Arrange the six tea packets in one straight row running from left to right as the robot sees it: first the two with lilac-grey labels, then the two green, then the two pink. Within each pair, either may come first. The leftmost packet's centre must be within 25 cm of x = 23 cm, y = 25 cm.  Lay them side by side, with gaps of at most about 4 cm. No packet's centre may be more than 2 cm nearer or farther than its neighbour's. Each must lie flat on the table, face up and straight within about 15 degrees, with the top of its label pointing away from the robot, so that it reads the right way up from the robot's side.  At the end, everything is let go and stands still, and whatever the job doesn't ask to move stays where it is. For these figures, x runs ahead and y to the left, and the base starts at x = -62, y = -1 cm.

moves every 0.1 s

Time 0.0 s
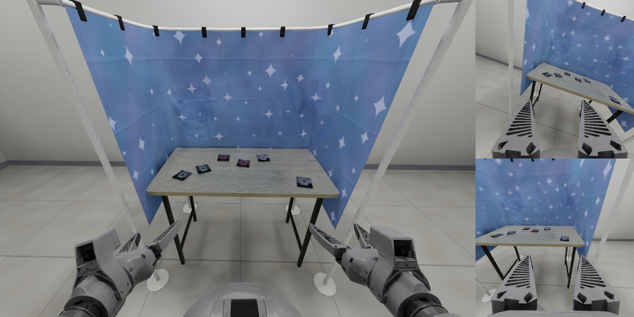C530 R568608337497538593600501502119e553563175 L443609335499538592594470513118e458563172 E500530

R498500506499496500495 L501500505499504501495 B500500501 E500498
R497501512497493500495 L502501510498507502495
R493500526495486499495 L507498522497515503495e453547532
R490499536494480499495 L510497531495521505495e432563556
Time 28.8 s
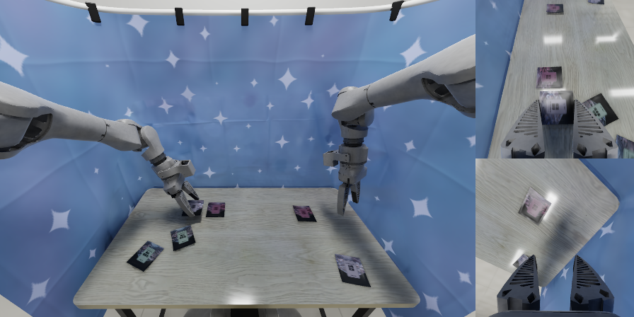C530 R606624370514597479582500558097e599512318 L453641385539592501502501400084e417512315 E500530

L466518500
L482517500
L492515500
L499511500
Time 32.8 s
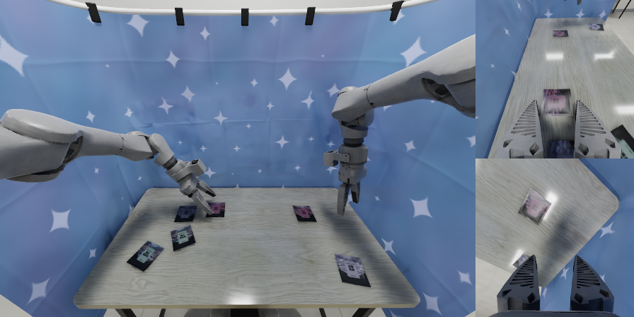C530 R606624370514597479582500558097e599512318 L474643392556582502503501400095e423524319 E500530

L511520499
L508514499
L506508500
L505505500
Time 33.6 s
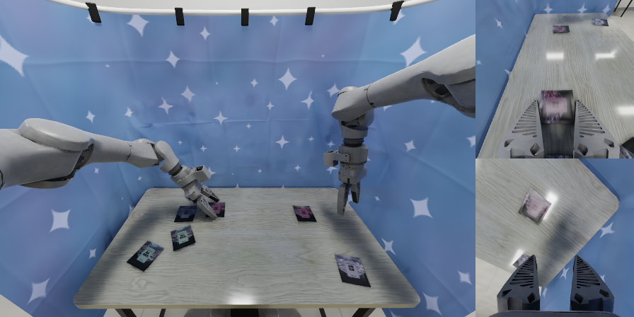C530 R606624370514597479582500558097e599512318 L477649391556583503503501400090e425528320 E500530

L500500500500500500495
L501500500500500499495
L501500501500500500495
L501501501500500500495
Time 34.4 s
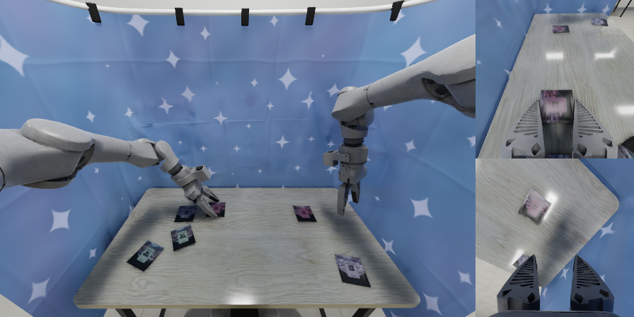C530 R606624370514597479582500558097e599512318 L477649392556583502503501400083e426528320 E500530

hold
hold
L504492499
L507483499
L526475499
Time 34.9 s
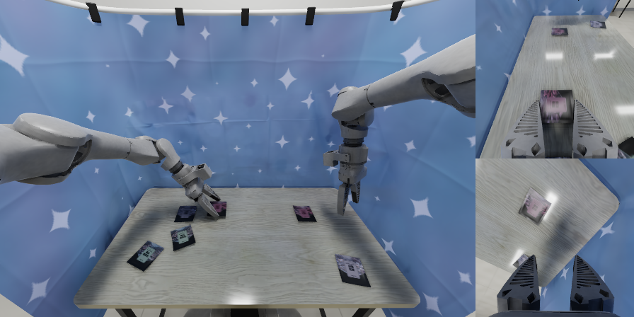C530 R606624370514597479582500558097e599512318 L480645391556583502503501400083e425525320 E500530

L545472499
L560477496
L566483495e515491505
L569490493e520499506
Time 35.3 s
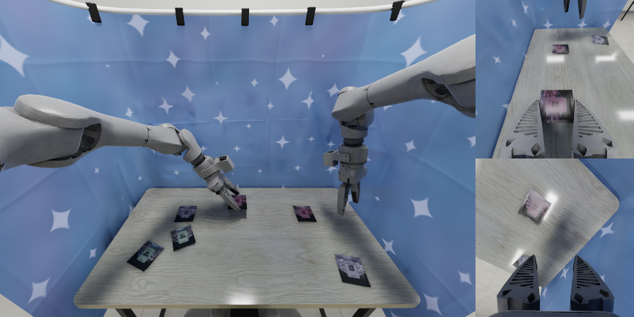C530 R606624370514597479582500558097e599512318 L501637391557582503503502400083e429518321 E500530

L565500489
L566505489
L569505490
L566510491499502500500
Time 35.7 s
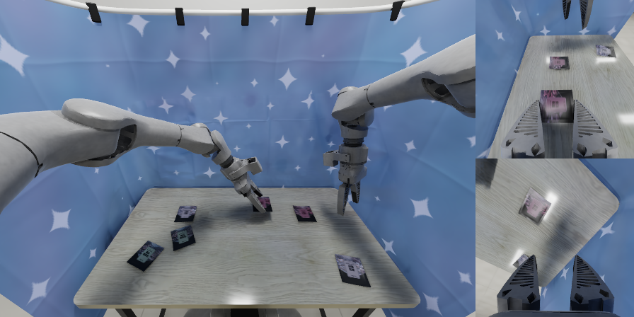C530 R606624370514597479582500558097e599512318 L531638389556583503503502400083e444521324 E500530

L564514490e544522503
L548518491e534523500
L529525490
L515520495
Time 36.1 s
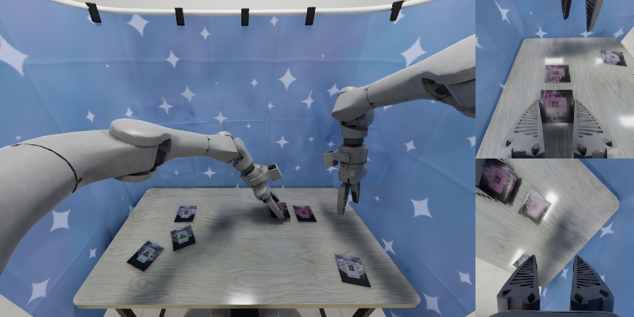C530 R606624370514597479582500558097e599512318 L547644388556583502502501400083e457528325 E500530

L508514497
L504509499
L502507499
L501504499
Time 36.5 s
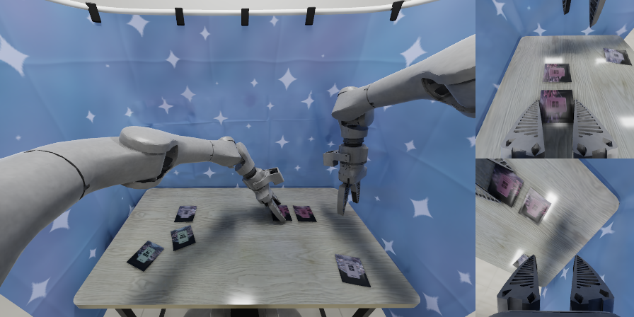C530 R606624370514597479582500558097e599512318 L549648387556583502502501400083e461532324 E500530

L500502499
hold
hold
hold
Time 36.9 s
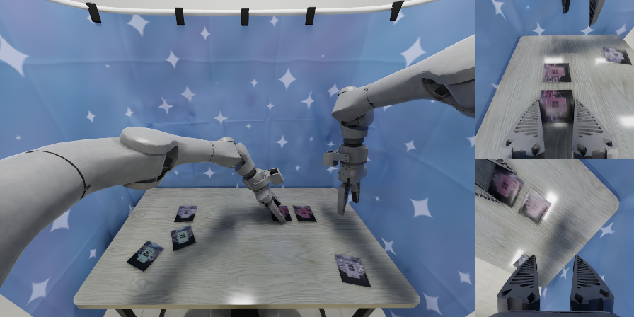C530 R606624370514597479582500558097e599512318 L549649387556583501502501400083e461532324 E500530

hold
L500500500500500500514
L500499500500500500513
L501489499500500500507
L501479498
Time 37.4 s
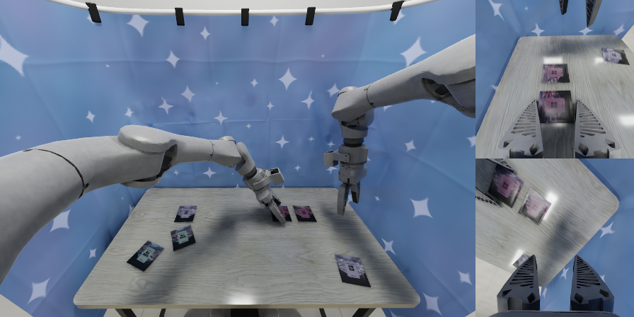C530 R606624370514597479582500558097e599512318 L549648386556583501501501400095e460531324 E500530

L513468483500501501500
L525463466500503503500
L534469452500505505500
L536479447501505506500
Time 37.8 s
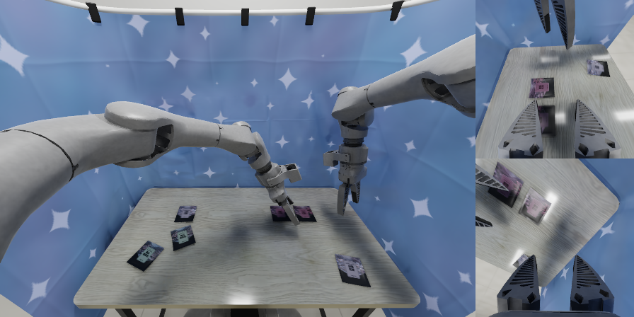C530 R606624370514597479582500558097e599512318 L560635372552585499496501400095e459520324 E500530

L540487441501506506500e517492497
L540492440500506506500e524499496
L538502438500506506500
L540503437500507506500
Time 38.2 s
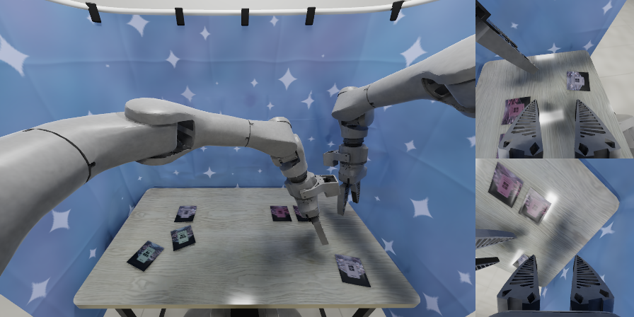C530 R606624370514597479582500558097e599512318 L576633349545589496488502401095e470518322 E500530

L539505440500506506500
L538507445500505505500
L527510459499504503500e531513487
L517511474499502502500e520514491
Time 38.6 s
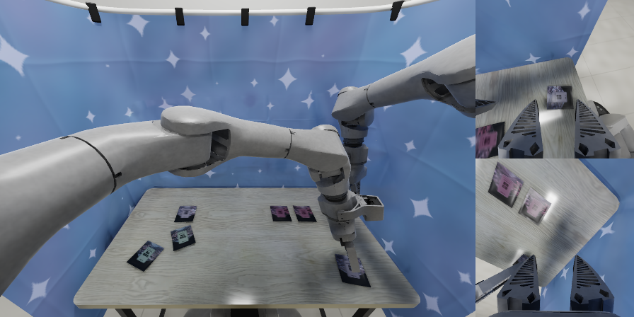C530 R606624370514597479582500558097e599512318 L590635332540592494481502402095e484520317 E500530

L506509488
L502502495
hold
hold
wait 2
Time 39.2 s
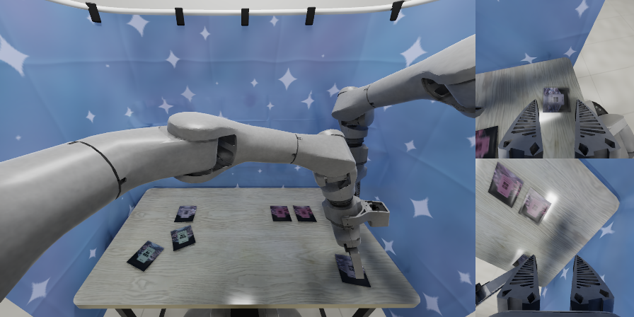C530 R606624370514597479582500558097e599512318 L591637330539592493481501402095e486522316 E500530

hold
hold
L503508500
L506516499
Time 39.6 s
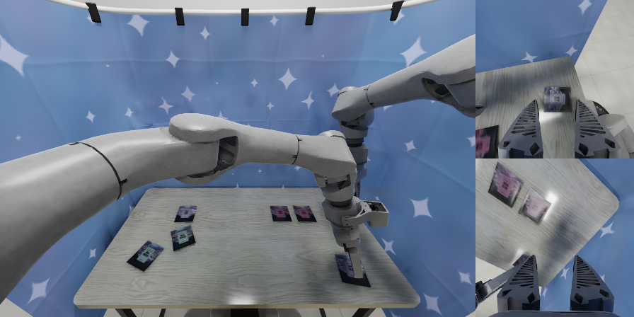C530 R606624370514597479582500558097e599512318 L591639331538592494482501402095e487523316 E500530

L508522495
L510524494
L508519495
L506513495
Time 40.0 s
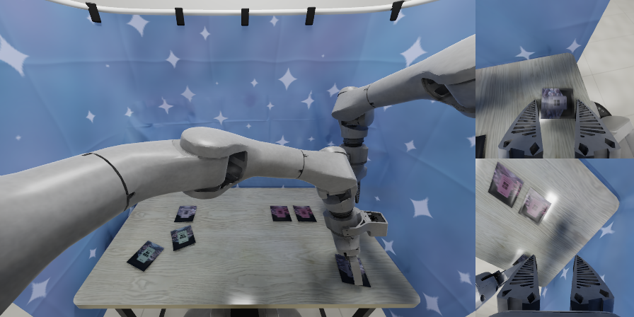C530 R606624370514597479582500558097e599512318 L594647330538592494482501402095e491528313 E500530

L504509497e502513498
L504506497e501512499
L501506495499500500495
L500503497499500500495
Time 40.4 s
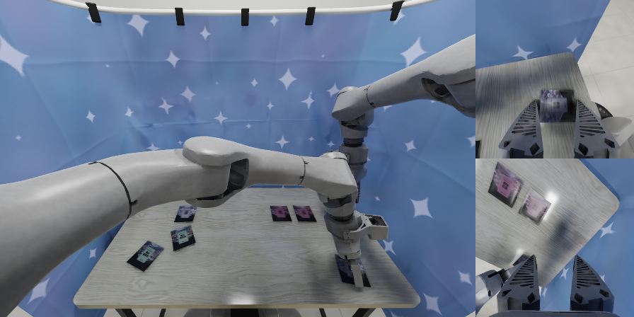C530 R606624370514597479582500558097e599512318 L595649329539592494481501402092e492531313 E500530

L500501499500500500495
L500500499500500500495
L500500499500500500495
L500501499500500500495
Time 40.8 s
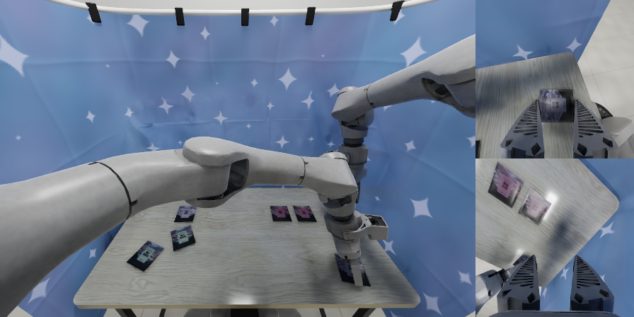C530 R606624370514597479582500558097e599512318 L595649329539592494482501402085e492531313 E500530

L500501499500500500495
L500500499500500500495
L500500499500500500495
L500500500499500500508
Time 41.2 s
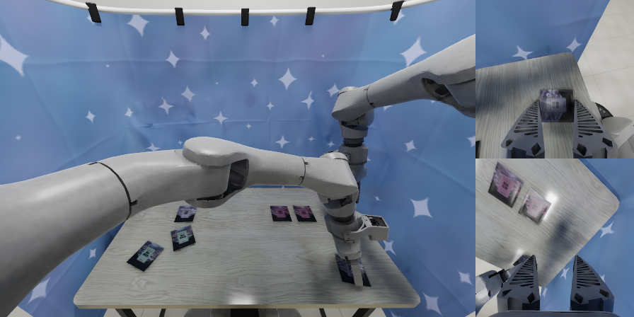C530 R606624370514597479582500558097e599512318 L595649329539592494481502402084e492531313 E500530

L500500500
hold
hold
hold
L496492502
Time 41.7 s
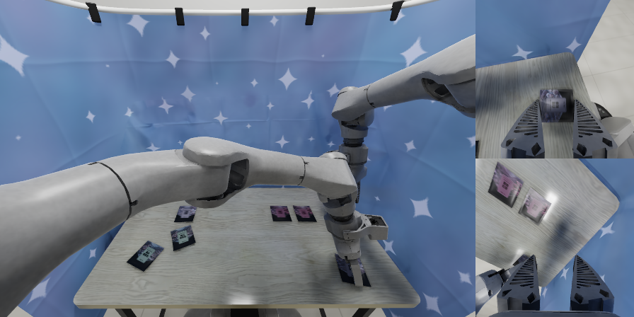C530 R606624370514597479582500558097e599512318 L595649329539592493481501402083e490531314 E500530

L491483504
L470478515500498500500
L451478526501497501500
L438484534501496501500
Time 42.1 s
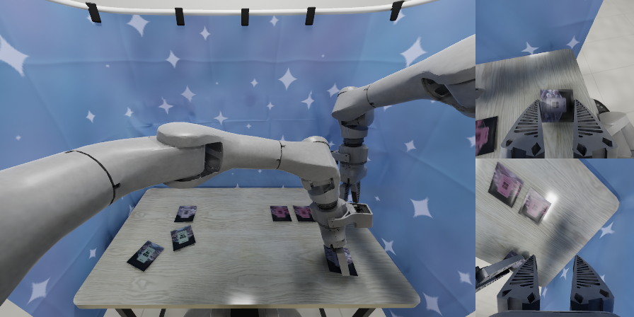C530 R606624370514597479582500558097e599512318 L582641334539592494483501402083e477527320 E500530

L435487535500496500500e435496520
L433490535500496500500e435497514
L432494534500496501500
L433495535500496501500
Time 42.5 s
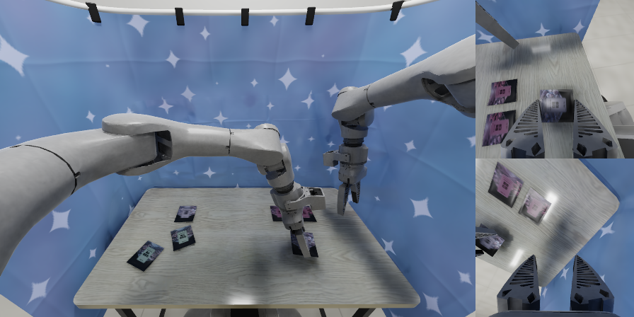C530 R606624370514597479582500558097e599512318 L555638345539592495487500401083e452524325 E500530

L436494536501496500500
L436495536501496500500
L436495535500497499500e449497491
L437496535501497499500e452500488
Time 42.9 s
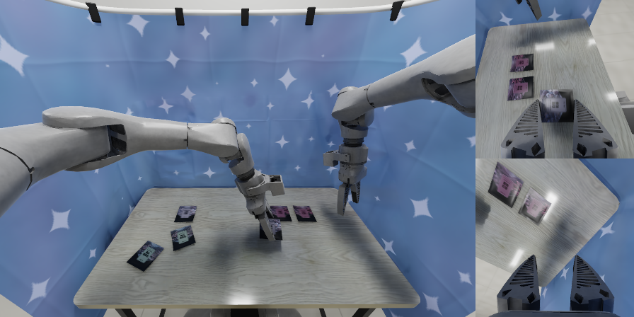C530 R606624370514597479582500558097e599512318 L532636357539592497491501400083e434521323 E500530

L437500531500496500500
L436502530500496500500
L436500535501496499500
L435502535500496499500
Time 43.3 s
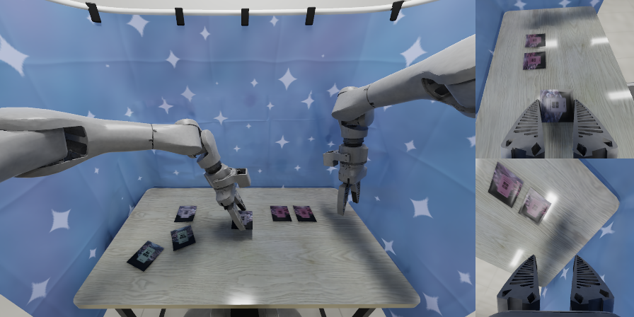C530 R606624370514597479582500558097e599512318 L503638369539592499496500400083e418521316 E500530

L436503534500496500500e475507487
L437507533501496500500e479511489
L438514527500496500500
L450516522
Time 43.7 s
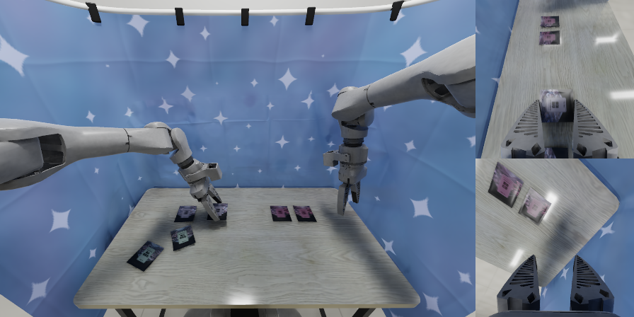C530 R606624370514597479582500558097e599512318 L479641382539592501500501400083e411523312 E500530

L464516517
L480516509
L491516503
L498513499
